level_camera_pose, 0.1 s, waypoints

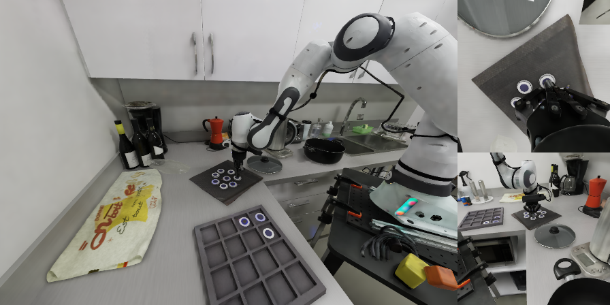R 61 474 645, 0 100 0, 26 0 -96, 0. Camera 498, 1 46 89, 100 -2 0
R515618411500600500526500404000

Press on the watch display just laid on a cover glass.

R515620411500600500526500403000
